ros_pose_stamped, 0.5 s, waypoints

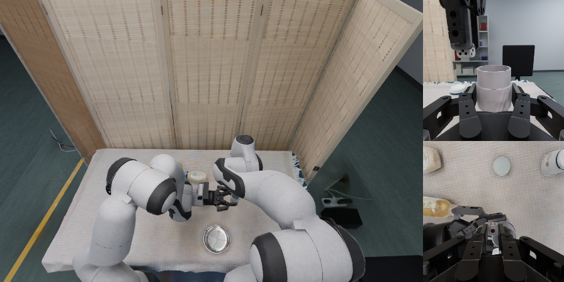R 412 -186 234, -2 3 -100, -20 -98 -2, 15. L 381 -195 155, 0 -100 0, -100 0 0, 45. Camera -125 -69 1141, 67 0 -74, 3 -100 3
right_pose: {position: {x: 0.4124, y: -0.1863, z: 0.2335}, orientation: {x: -0.995, y: 0.099, z: 0.014, w: 0.011}}
right_gripper: {position: 0.0151}
left_pose: {position: {x: 0.3810, y: -0.1945, z: 0.1545}, orientation: {x: 0.500, y: -0.500, z: 0.502, w: 0.498}}
left_gripper: {position: 0.0452}

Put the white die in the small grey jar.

right_pose: {position: {x: 0.3855, y: -0.1986, z: 0.2160}, orientation: {x: -0.996, y: 0.092, z: 0.002, w: 0.002}}
right_gripper: {position: 0.0001}
left_pose: {position: {x: 0.3811, y: -0.1946, z: 0.1547}, orientation: {x: 0.500, y: -0.500, z: 0.502, w: 0.498}}
left_gripper: {position: 0.0053}
